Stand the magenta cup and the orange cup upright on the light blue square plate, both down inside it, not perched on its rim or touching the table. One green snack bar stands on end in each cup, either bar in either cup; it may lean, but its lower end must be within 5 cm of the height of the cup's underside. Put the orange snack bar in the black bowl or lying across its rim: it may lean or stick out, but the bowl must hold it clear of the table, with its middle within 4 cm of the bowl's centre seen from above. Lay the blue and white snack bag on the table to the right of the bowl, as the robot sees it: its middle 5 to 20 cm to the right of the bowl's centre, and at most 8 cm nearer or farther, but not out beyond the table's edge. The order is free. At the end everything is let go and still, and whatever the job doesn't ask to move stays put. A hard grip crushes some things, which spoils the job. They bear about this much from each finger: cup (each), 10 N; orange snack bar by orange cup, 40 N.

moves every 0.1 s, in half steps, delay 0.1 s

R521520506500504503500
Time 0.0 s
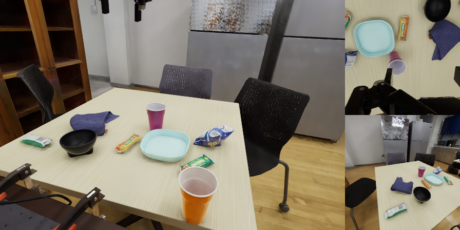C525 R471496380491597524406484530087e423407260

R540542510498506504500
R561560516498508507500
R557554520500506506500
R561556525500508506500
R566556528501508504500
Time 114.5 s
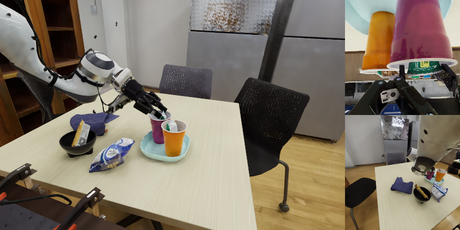C525 R498575411581552473532500595055e380485345

R502496499
hold
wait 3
R481480506
R462462511
R446446514
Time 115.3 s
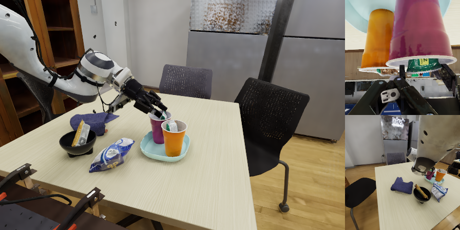C525 R498573411582551473531500595055e379485344

R435436513
R440422510
R450408503498504507500
R469388498499504508500
R482374492498504510500
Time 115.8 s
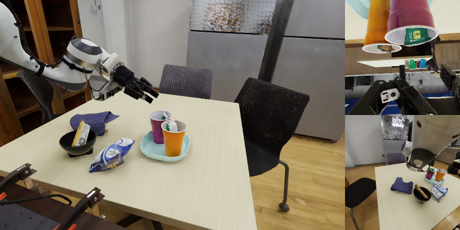C525 R489559415584548474530498595055e373481340

R488410486498504510500
R488452486498504513500e509430492
R488490486496502511500e511450498
R488504489498502510500
R488510492498502510500
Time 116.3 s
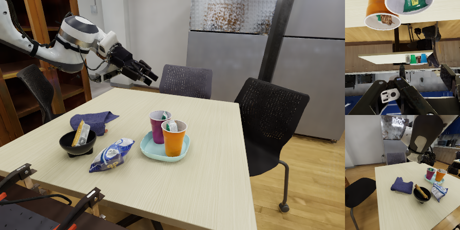C525 R489544415583549473531498595055e372472337

R486512496498502510500
R487508498499502508500
R493504501500502506500
hold
hold
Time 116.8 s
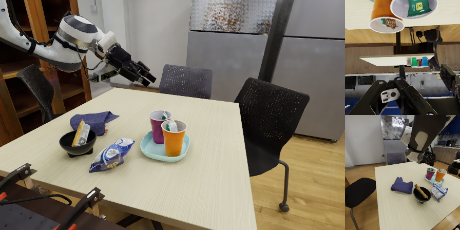C525 R487545414582551473532500595055e372469337

R504502502
hold
hold
hold
R501500504
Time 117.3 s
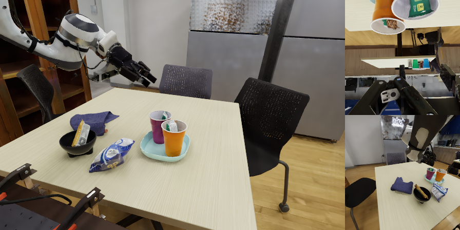C525 R487545414581552472532501595055e374468338

R501498504
R503498503
hold
hold
hold
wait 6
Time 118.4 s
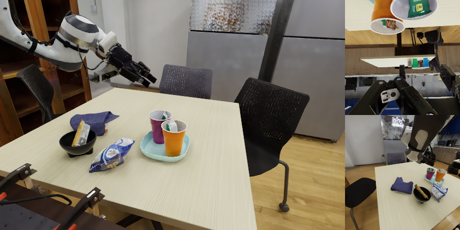C525 R487546414581551472532500595055e373469338

hold
hold
hold
hold
